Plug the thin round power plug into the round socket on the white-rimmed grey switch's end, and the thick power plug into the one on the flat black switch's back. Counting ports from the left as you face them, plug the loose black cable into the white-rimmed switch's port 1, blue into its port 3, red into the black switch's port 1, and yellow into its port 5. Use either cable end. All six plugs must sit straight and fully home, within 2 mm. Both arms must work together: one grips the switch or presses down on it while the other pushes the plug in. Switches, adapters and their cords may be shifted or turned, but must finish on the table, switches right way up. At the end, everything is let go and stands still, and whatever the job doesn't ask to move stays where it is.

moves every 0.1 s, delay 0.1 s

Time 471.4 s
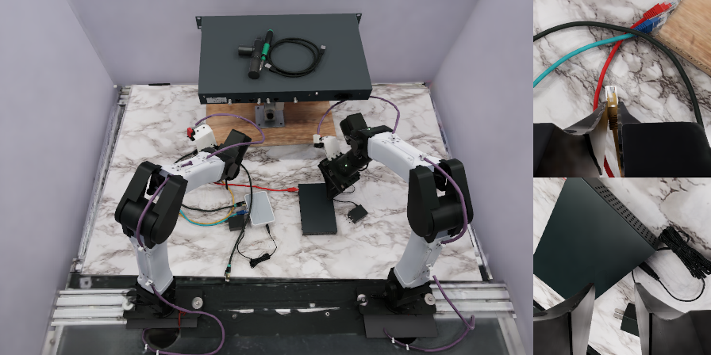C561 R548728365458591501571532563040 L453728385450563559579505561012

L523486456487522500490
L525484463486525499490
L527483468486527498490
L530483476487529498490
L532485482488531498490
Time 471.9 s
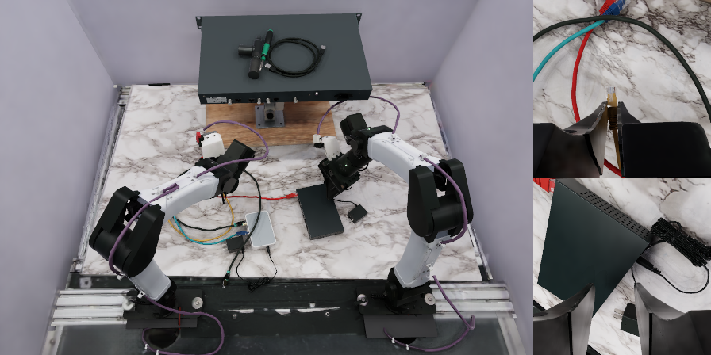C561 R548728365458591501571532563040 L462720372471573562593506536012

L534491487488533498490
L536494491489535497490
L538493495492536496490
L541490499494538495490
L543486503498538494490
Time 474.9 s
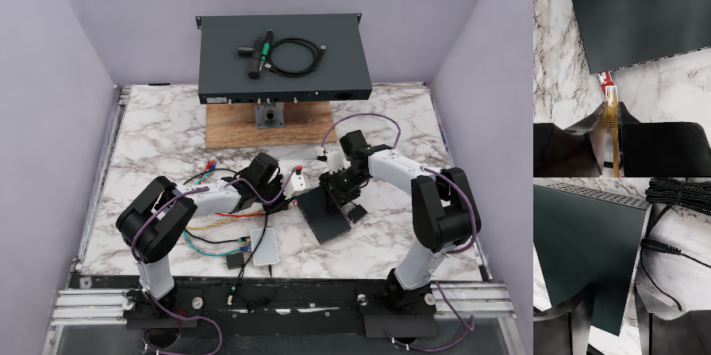C561 R548734357460592503579533551040 L516732358573566518523501403012

R497501499503499500500 L509509499
R497501499503499499500 L509509499
R497502499503499499500 L508508499
R498502499 L504508497
L501508497
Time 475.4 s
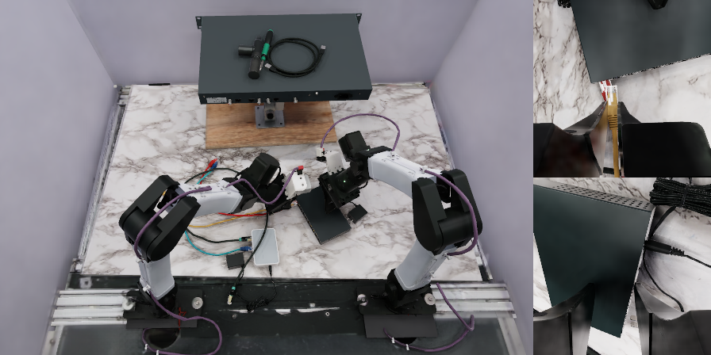C561 R547734356460592506579531553040 L518732358575563517521502402012

R500502500 L500508497498500502490
R500502499 L499508497498500502490
R500502499 L498508497498499503490
L497508497498499503490
L497507497498499503490
R500502499 L497507497498499503490
L497507497498499503490
L497507497498499503490
L497507497498499503490
L496500499498497501490
L495493502499495500490
L496492498499490500490
L497491495499485499490
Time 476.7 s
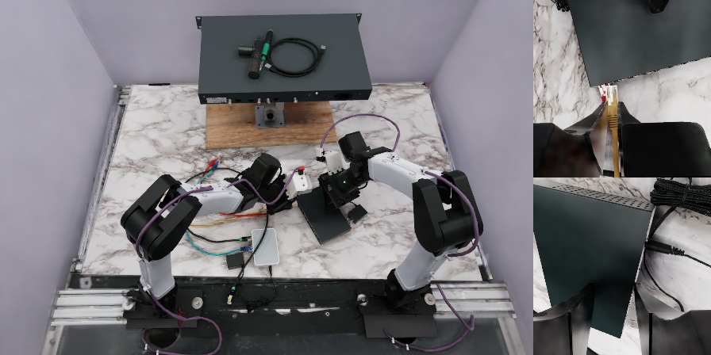C561 R547734356460592506579531553040 L519732358575563518522501402012

L498493489499481499490
L499494484498480499490
L499495483498478498490
L501489489500477496490
R502502500 L505481492502477494490
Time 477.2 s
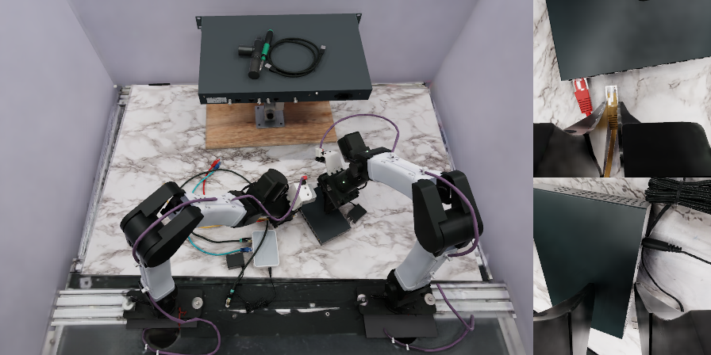C561 R547734356460591506579531553040 L519736350567568529540500408012

R502502500 L506482489502479493490
R502501500 L508482489502483493490
R502501500 L509483491502486492490
R502501500 L507488498502489493490
R502502500 L506493503501491494490
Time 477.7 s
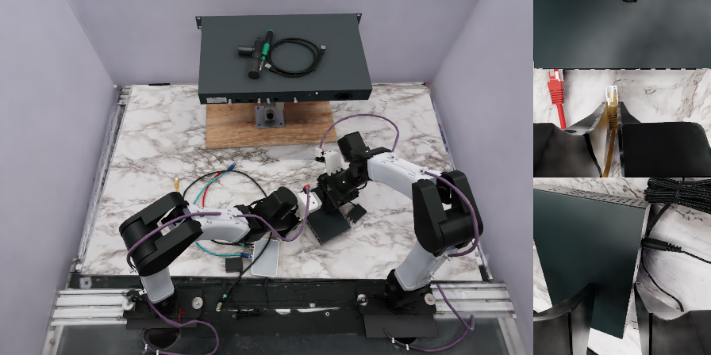C561 R547734356460591506579531553040 L521736344563568537551500414012

R502502500 L504493506502493494490
R502501500 L503493507502495494490
R502501500 L503493506502496495490
R502501500 L502493505502497495490
R502501500 L502493505502497495490
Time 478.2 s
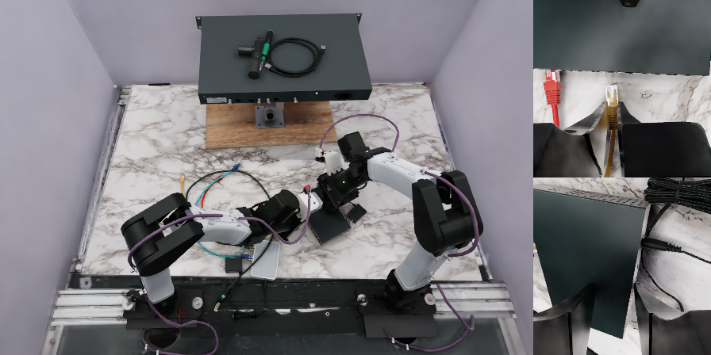C561 R547734356460591506579531553040 L522737344563568538553499415012

R502502500 L502492505502497495490
R502501500 L501493505501497496490
R501501500 L501493504501497497490
R501501500 L501493504501498497490
R502501500 L501493504502499498490
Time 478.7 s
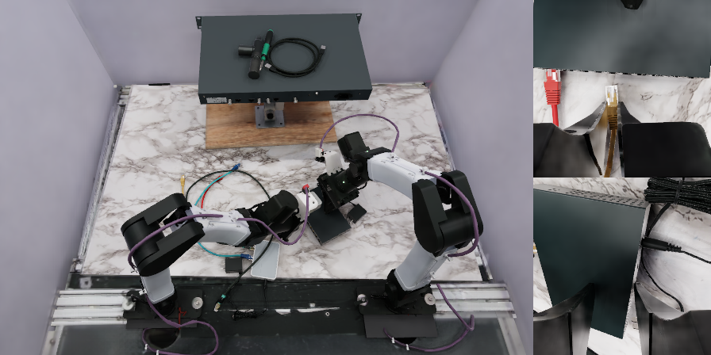C561 R547734356460591506579531553040 L522737344564566540555498416012

R502502500 L501493503
R502501500 L502493502
R502501500 L502493502
R502501500 L502493502
R502502500 L502494502
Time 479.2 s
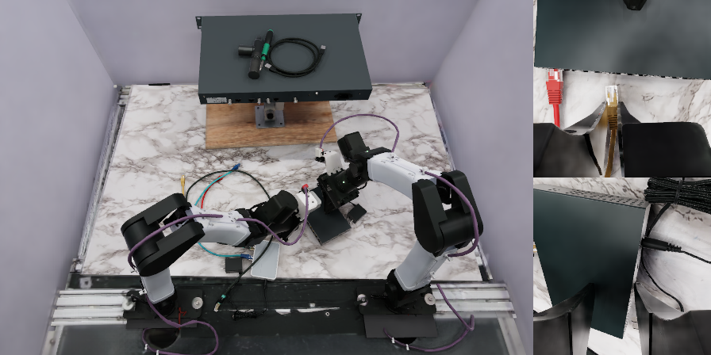C561 R547734356460591506579531553040 L522736344564566540555498417012

R502501500 L502495501
R502501500 L501497501
R502501500 L501498501
R502501500 L501498501
R502502500 L501498500
R502501500
R502501500
R502501500
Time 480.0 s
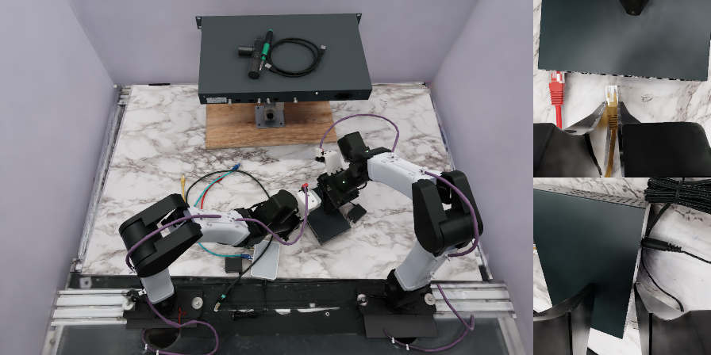C561 R547734356460591506579531553040 L522735345564565541555498416012

R501501500
R502502500
R500501499498500501500 L503500501498495501490
R499501497 L505500501496491502490
R499501497 L507499503497491502490
R500501498 L510500502497493501490
R500501498 L508503502497496501490
R500501498 L506506502497497501490
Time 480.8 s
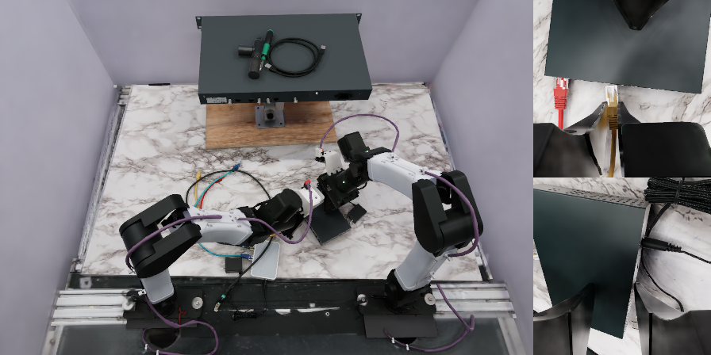C561 R547734356460591506579531553040 L524732346563564544559498420012

R500501498 L506506502498497501490
R500501498 L507504503
R500501498 L506504503
R500501498 L506504503
R500501498 L507503503
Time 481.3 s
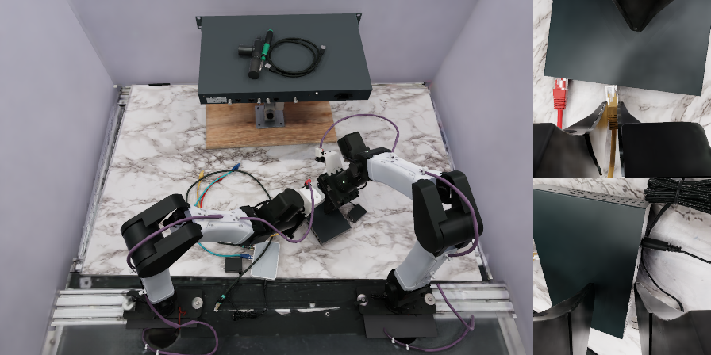C561 R547734356460591506579531553040 L524733346562565544560498420012

R500501498 L506503503
R500501498 L506503503
R500501498 L506503502
L506500501
L505498501
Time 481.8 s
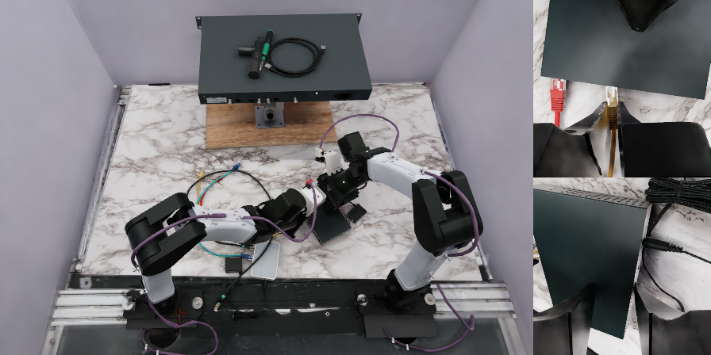C561 R547734356460591506579531553040 L525734346560567544562498421012

R500501498 L504497502
L504497502
L504497502
R500501498 L504497502
L504497501
R500501498 L504497501
R500501498 L504497501
L504497501
R500501498 L504497501
R500501498 L506495500501501497490
R500501498 L508494498502502496490
L509492497502502495490
R500501498 L510491495502502495490
R500501498 L510491496502502495490
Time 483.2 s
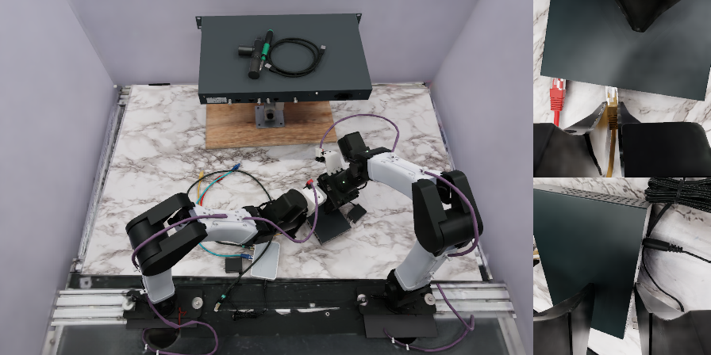C561 R547734356460591506579531553040 L525734346559567545562498422012

R500501498 L509491497502502495490
R500501498 L512488498505508491490
L513485499508515487490
L510486499509518486490
L508488498509520485490
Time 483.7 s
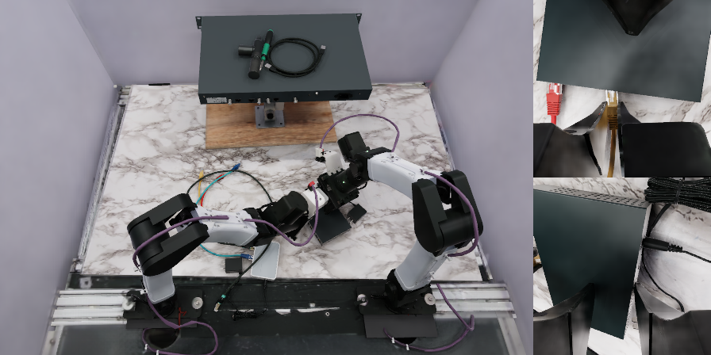C561 R547734356460591506579532553040 L527734346563563545558499419012

R499501498 L505492497507518487490
R499501498 L501496498505515490490
R499501498 L501497498504512492490
R499501498 L502497498503509495490
R499501498 L502497498503507496490
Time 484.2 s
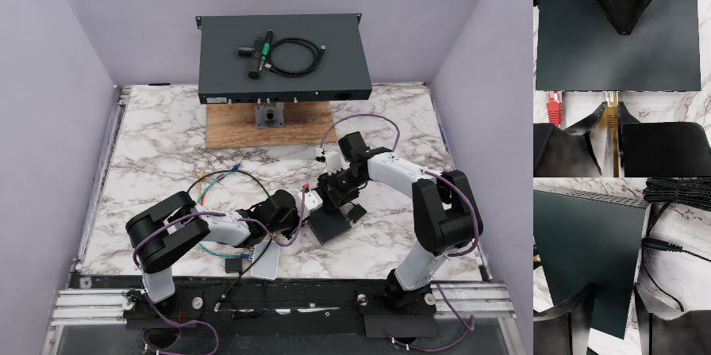C561 R547734356460591506579532553041 L526735346573557539549497413012

R499501498 L502497498503506497490
R499501498 L501497497502506497490
R499501498 L501497497502505497490
R499501498 L499497497501504497490
L499497497501504497490
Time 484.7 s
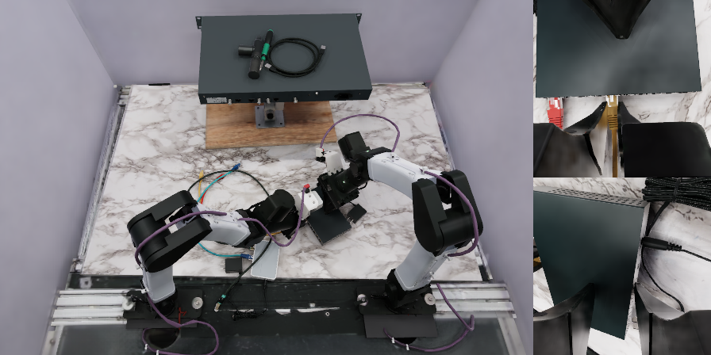C561 R547734356459591506579532552041 L527735346575555538546498411012

L499497497501503498490
L499497498
L500497499
L500497499
L500497499
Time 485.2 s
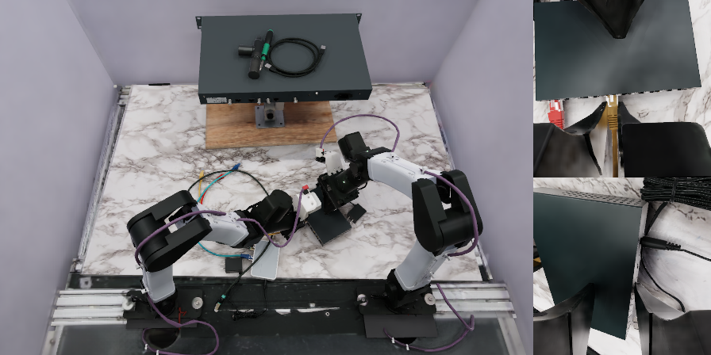C561 R547734356459591505579533552041 L527735346576554536544498410012

L500497499
L500497499
R500501498 L500497500501499499490
R500503496498500500500 L501497501
R500504494 L502497501502498499490
R499504493497500500500 L504496501
R498504492497499500500 L504495502502498499490
R497504491496499501500 L504495504502497499490
R496503490496499502500 L505494505503497499490
R495503490495499502500 L506493505503497498490
R495502489495499502500 L507492506503497498490
R494502489495499503500 L507491506503497498490
R494502489495499503500 L507491506503497498490
R494502489495499503500 L507491506503497498490
R494502489495499503500 L507491506503497498490
R494502489495499503500 L507491506503497498490
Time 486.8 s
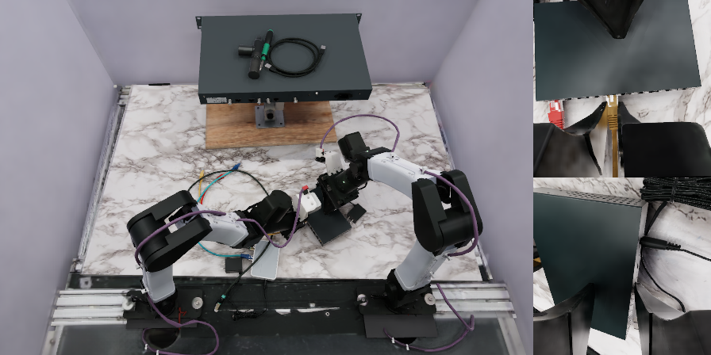C561 R547734356459591505579533552041 L527735346576554537544499410012

R494502489495499503500 L507492506503498498490
R494502489495499503500 L507492506503498497490
R494502489495499503500 L507492506502498497490
R494502489495499503500 L507492506502499497490
R494502489495499503500 L507492505502499497490
R494502489495499503500 L507492505502499497490
R494502489495499503500 L507492505502499497490
R494502489495499503500 L507492505502499497490
R494502489495499503500 L507492505502499497490
R494502489495499503500 L507492505502499497490
R494502489495499503500 L507492505502499497490
R496503491496500501500 L506494503501501498490
R499504494497501500500 L505496500500504498490
R499504496496503500500 L504497502500506499490
R499504498496505500500 L504497504501507499490
R499504500496507500500 L504497507500510499490
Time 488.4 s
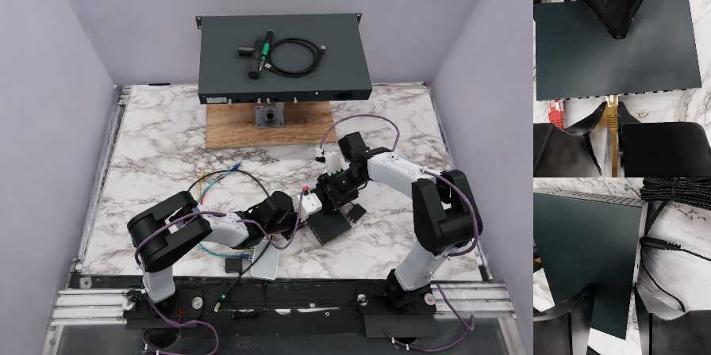C561 R547734356459591505579533552041 L527735346576554537544500410012

R499504503497509500500 L504498509500512499490
R499504507497511500500 L504498513500514499490
R499504511498512500500 L504498517500515499490
R500504514499513500500 L504499522501516499490
R500504517500514500500 L504499524502516499490
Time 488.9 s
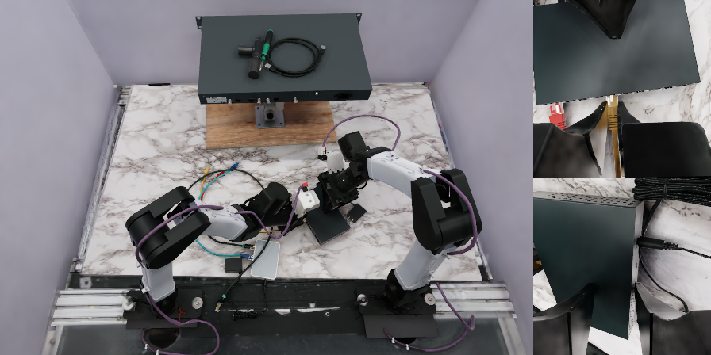C561 R547735357460591506584534542041 L526734348580555526533497406012

R500504519501515500500 L504500526502516498490
R499504521501515500500 L503500527503516499490
R499504522502515500500 L503500528503517498490
R498504522502515501500 L503500528503517499490
R498504521502514501500 L503500527503517498490
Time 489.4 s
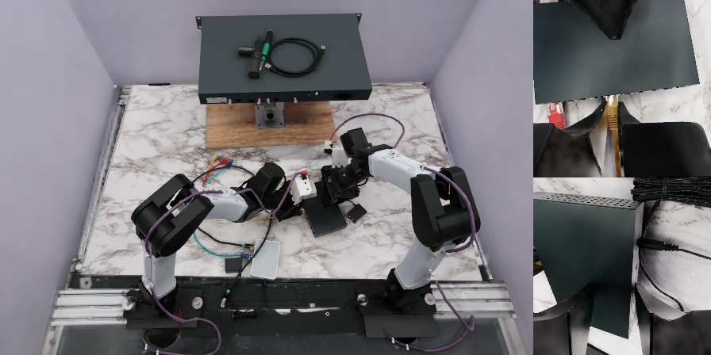C561 R547735362463592513591533526041 L526734357583554511517495402012

R498505521502514501500 L503500527503516498490
R497505520501513500500 L503500526503515498490
R497505518501512500500 L504500525502514497490
R497505516501510500500 L504499523502513497490
R496505514500509501500 L505499521503513497490
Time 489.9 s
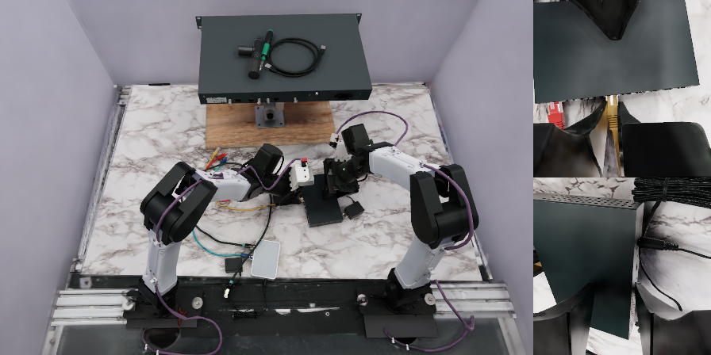C561 R548734368465592519594532515042 L526734365584554502506495400012

R496506511500508501500 L505498518503511497490
R496506509499506501500 L505498517503510496490
R496506506499505501500 L506498514503508496490
R495506504499503502500 L506497512503507496490
R495506502 L506497509503506496490
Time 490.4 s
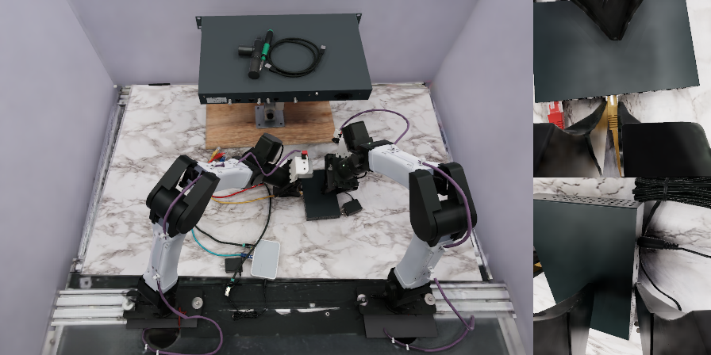C561 R548734371467592523595532509042 L526734370584555497500495400012

R495506501 L506497507503506496490
R495506500 L506497507503505495490
R495506500 L506498507502505495490
R495506500 L506498506502505495490
R495506500 L506498506502505495490
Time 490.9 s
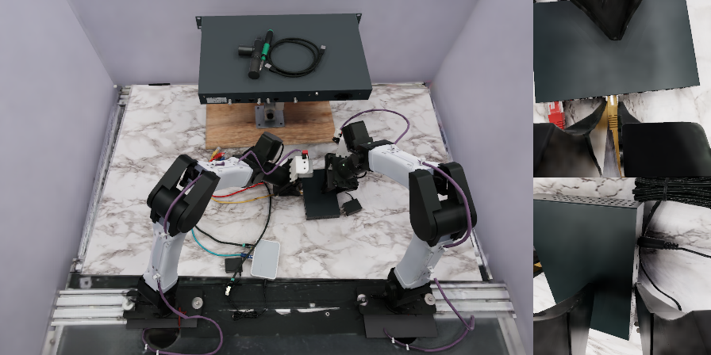C561 R548734371467592523595532508042 L526734370584555496498496400012

R495506500 L506497506502504496490
R495506499 L506497505503503496490
R495506499 L506497505502503497490
R495506499 L506497505502503496490
R495506499 L505497505502503496490
R495506499 L505497505503503496490
R495506499 L506497505503503496490
R495506499 L506497504503503496490
R495506499 L506497504503503496490
R495506499 L505497505503503496490
R495506499 L505498505503503496490
R501504499499500501500 L500499502501502498490
R507502499500500500500 L496501498500500500490
R509501499 L493501498
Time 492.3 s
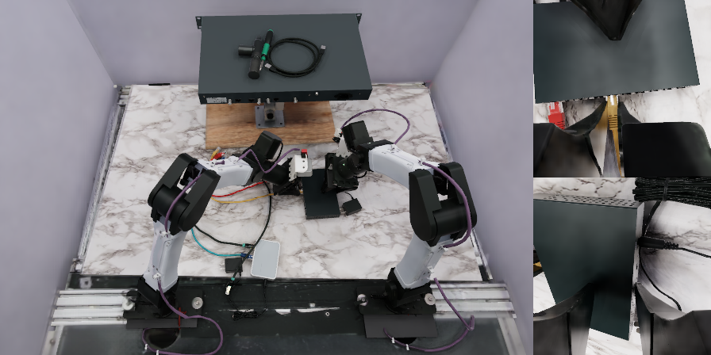C561 R548734371467592523595532508042 L526734370584554495497496400012

R511501499 L490501498
R509500498 L490501497499500500514
R508499498 L490501497499500500511
R508498493497499499500 L490503495497500501510
R508497489496499498500 L485509489493499505500
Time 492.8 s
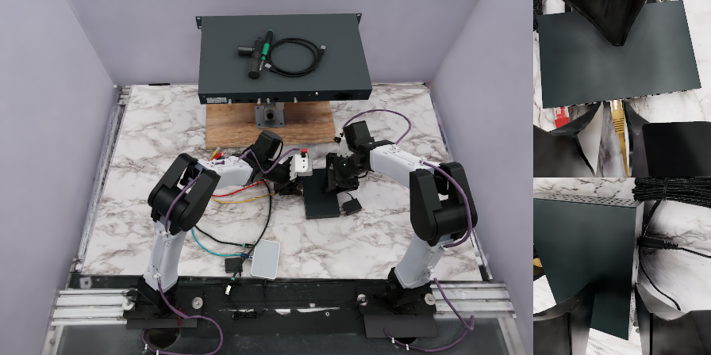C561 R548734371466591523594533508041 L527732371586550495495499400023

R509486489496499498500 L482501488491498507500
R509475490496499498500 L480490488491498508500
R510462491498499498500 L476474484491497508500
R509450498503499500500 L472462479491497508500
R513446498508498501500 L463465468486494510500
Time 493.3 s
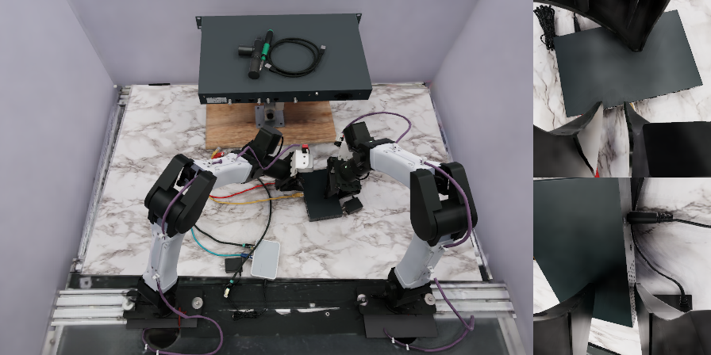C561 R550733365469594513595531505041 L528722372588548497494504400023

R517448492509498502500 L456475459481492514500
R524456481508499502500 L454492453472488520516
R528464472506499502500 L452508448464483525516
R528472467504499502500 L454522446456477531539
R527474468504499502500 L459525445452474535528
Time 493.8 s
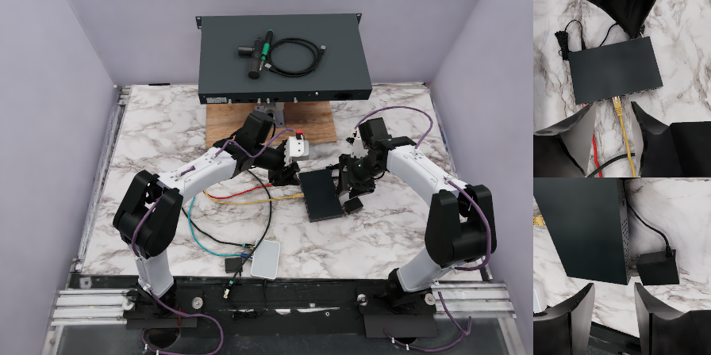C561 R559720357469593518595530506041 L520705364584554500505491401054

R520477477505499502500 L462523446452471536540
R516479483506500502500 L464521444454469537526
R509483491505499503500 L460525443456467539520
R505486496505499503500 L457527443457465541505
R502488500504499503500 L455527442461464541500
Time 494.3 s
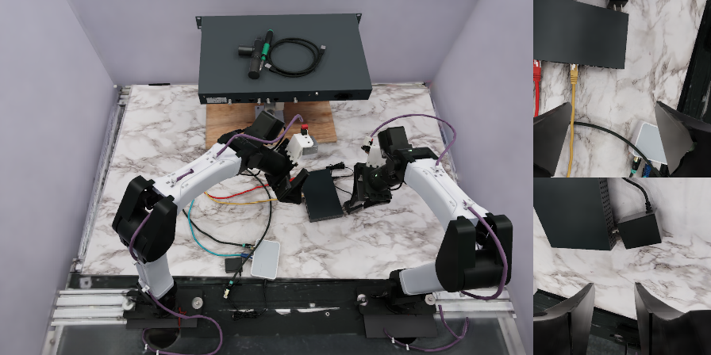C561 R564718351470593519595530506041 L518704354570571499534465413089

R501488501505499503500 L454526443464463542500
R500488502505499503500 L452526442468462543500
R500488502505499503500 L451523443472461543500
R500489502505499502500 L453521446477461542500
R500492502503500502500 L453519448481461541500
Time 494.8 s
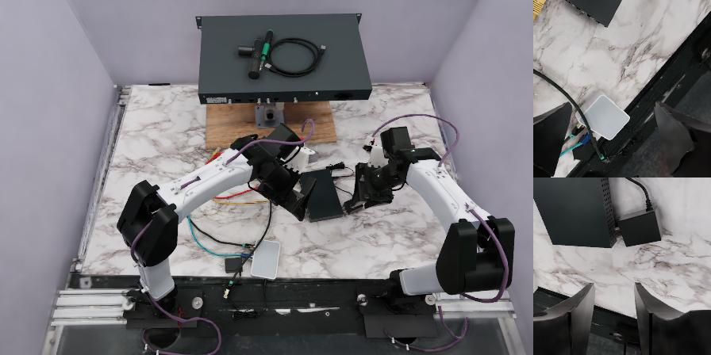C561 R564716351468592521595531507041 L515708341547588498572461442089

R500495502 L452521447486462539500
R500498501 L450523446489463538500
L450528445492468535500
R500499502 L447536443493472534500
R500499502 L445545450493479532500
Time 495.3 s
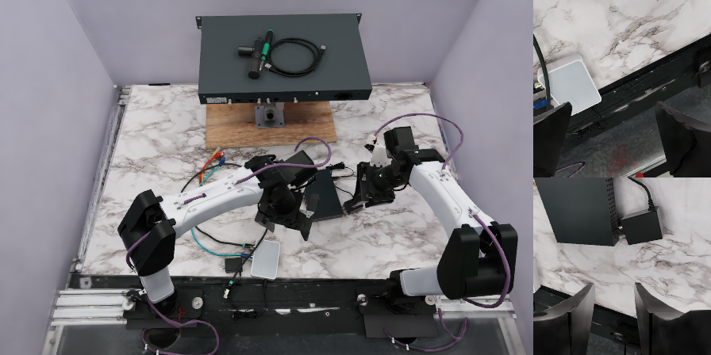C561 R564715351467592522594532508040 L513712323526597502593476472089

R500499502 L444548457494484529500
R500499502 L445544468495488526500
R500499502 L448537475496491523500
R500499502 L453526483497493521500
R500499502 L456518487498495519500
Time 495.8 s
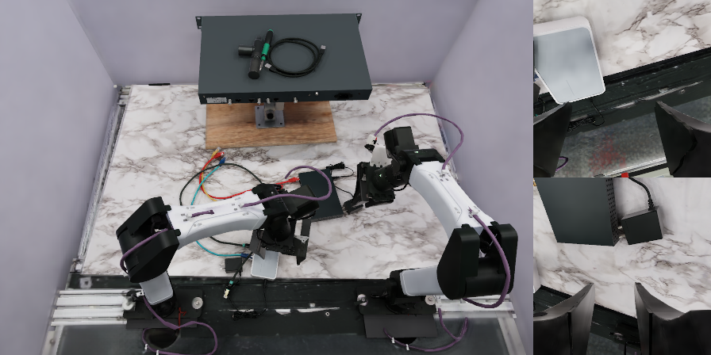C561 R564715351467592522594532508040 L509722315517599500597483480089

R500499502 L457514489498496519500
R500500502 L455514489498496519500
L454514488497496520500
L454515487497496520500
L456513488496496520500
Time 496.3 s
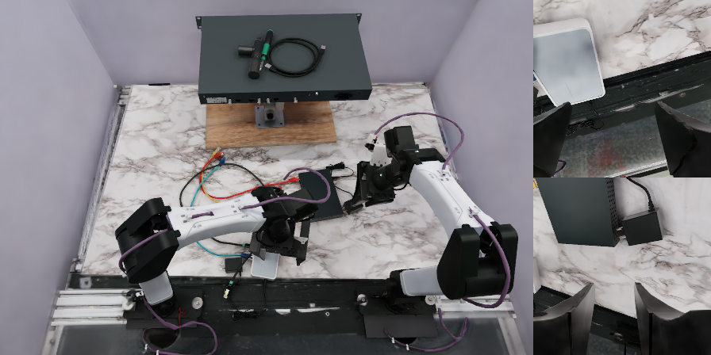C561 R564714351467592523594532508040 L507723316516599502597485481089

L462509488496498518500
L470504489496499514500
L476502490496500511500
L481501491496500509500
L485500493496500507500
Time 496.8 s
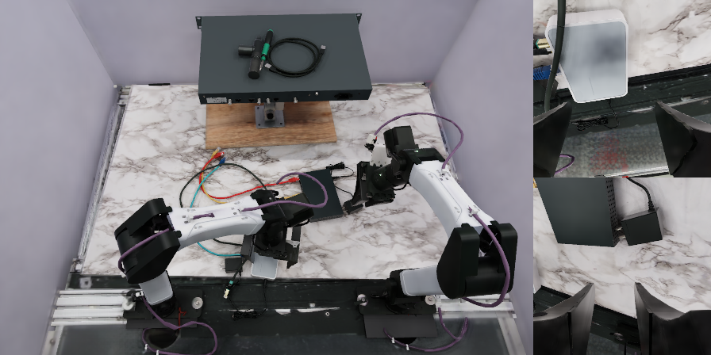C561 R564715351467592522594532508040 L501726314505600502599495484089

L490499495497500504500
L495499497
hold
hold
L502500500
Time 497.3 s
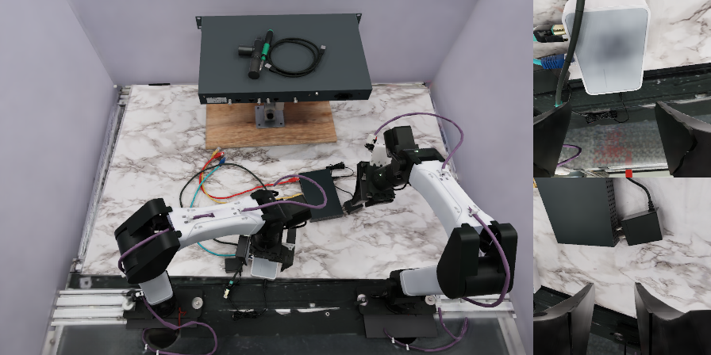C561 R564715351467592522594532508040 L498725313500600499599500484089

L502500500
L502500500
L503500500
L503500500
L503500499
L502500500
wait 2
L503507501501500499500
L506515502501500498500
L504521502
L502524502
L502523502
L503522502
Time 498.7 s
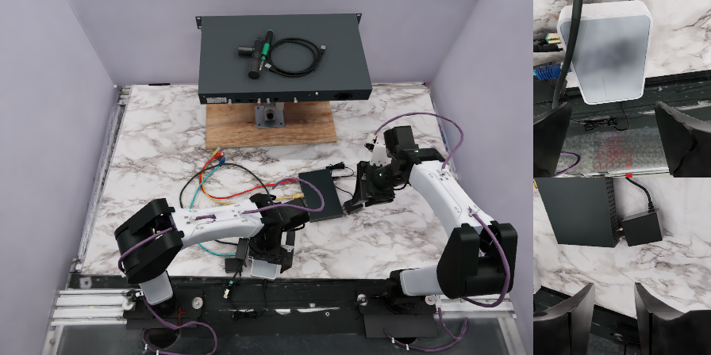C561 R564715352467592523594532508040 L497730312502600500599498484089

L504521503
L503521502
L501521501499500502500
L499520499
L499516500
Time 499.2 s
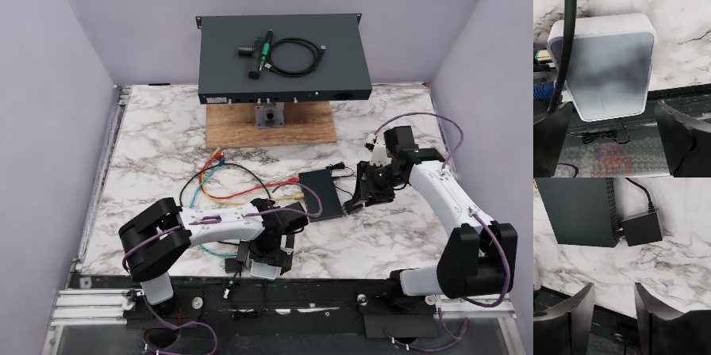C561 R564715352467592523594532508040 L498735312503600499599497484089

L498513500
L499510501500500503472
L498510501500500503472
L498509500500500503479
L498509501500500503491
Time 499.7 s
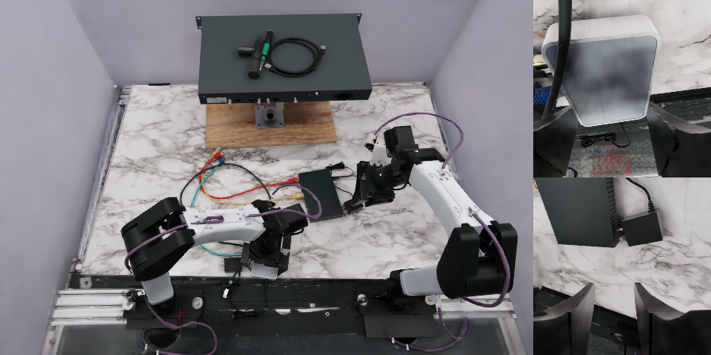C561 R564715352467592523594532508040 L498736312503600499599497484070

L498508501500500503491
L498508501500500503491
L498508508500499503490
L497508514500499503490
L498508520500498503490
L498507526501496503490
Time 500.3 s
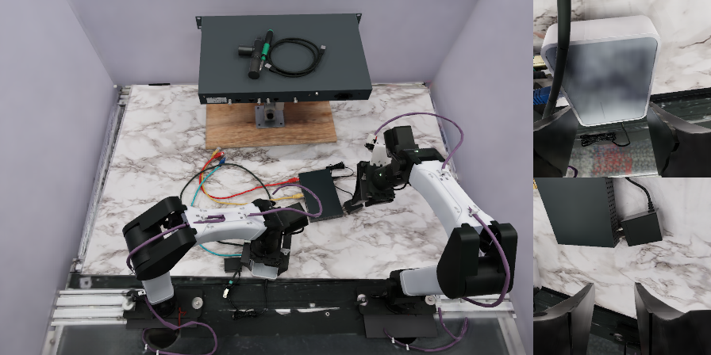C561 R564715352467592523594532508040 L498737313503600495599496483070

L498507532503495503490
L497506536505494503490
L497505538506495503490
L497505540507495503490
L497504541508495503490
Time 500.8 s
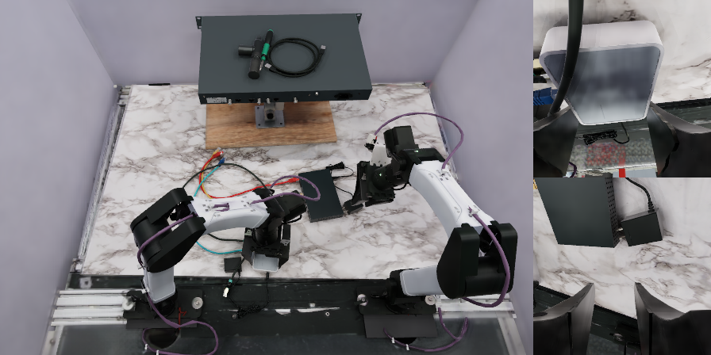C561 R564715352467592523594532508040 L499737318503600491599496489070

L497504542509495503490
L496503542509495503490
L496503543509496504490
L496503544509496504490
L496502544509496504490
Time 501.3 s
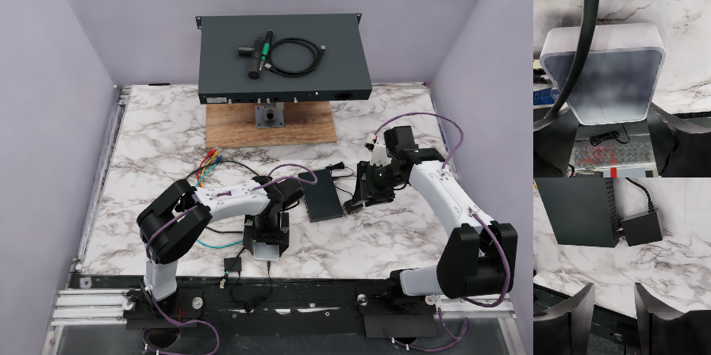C561 R564715352467592523594532508040 L499738326503599490600496495070

L496502543509496503490
L496502544510496503490
L496502544510496503490
L497502544509496503490
L497502544509496503490
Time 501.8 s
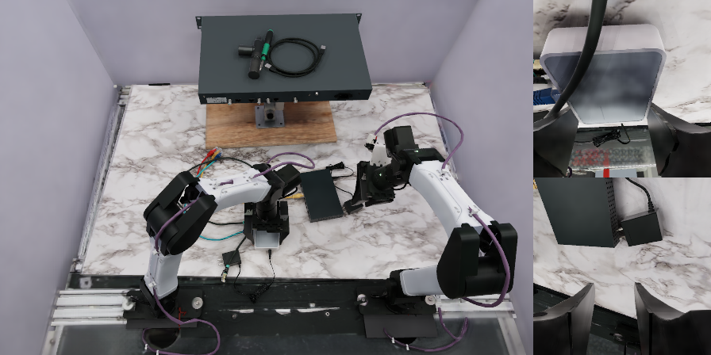C561 R564715352467592523594532508040 L499738334503599490600497501070

L498502543510496502490
L497502536510497502490
L497502529510499502490
L497501526510499502490
L497501526510499502490
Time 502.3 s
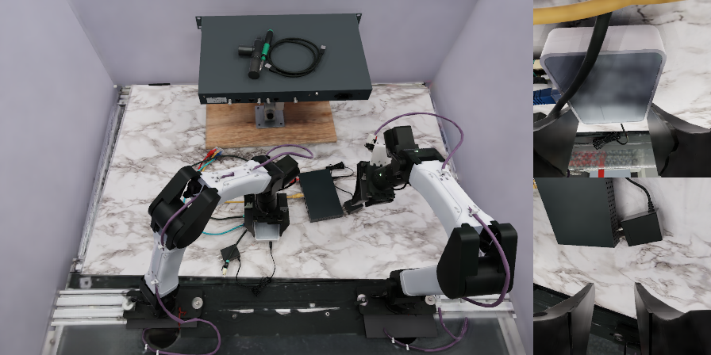C561 R564715352467592523594532508040 L499738339503600490600498503070

L497501526510499502490
L497501526510499502490
L498501525509499502490
L498502521509500502490
L499502515507500502490
